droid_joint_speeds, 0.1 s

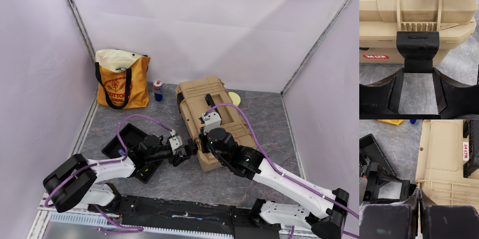R joints 58 68 60 -24 27 14, 241 -42 258, 78 42 -46, 48 -88 1, 0. L joints -42 75 23 37 24 7, 225 12 142, 39 -89 -23, -92 -40 -1, 51. Camera -144 30 953, 55 3 -84, 9 -100 3

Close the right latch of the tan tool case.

[0.06, 0.06, -0.01, 0.06, 0.06, 0.04, 1.00, -0.01, -0.05, 0.08, -0.12, -0.01, 0.00, 0.42]
